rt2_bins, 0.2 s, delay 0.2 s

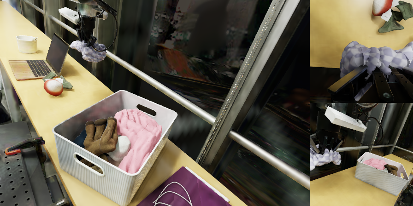R 619 499 258, 2 9 -100, -21 97 8, 16. Camera 302 -410 540, 61 63 -48, 78 -59 22

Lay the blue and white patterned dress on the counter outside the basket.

0 128 134 111 129 126 129 255
